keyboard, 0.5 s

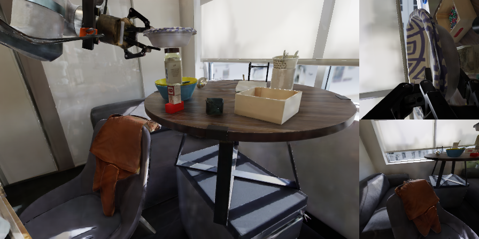R -62 -29 563, 96 27 0, -27 96 -1, 35. Camera 186, -2 36 93, 100 5 0

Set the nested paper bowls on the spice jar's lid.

> d1 x1
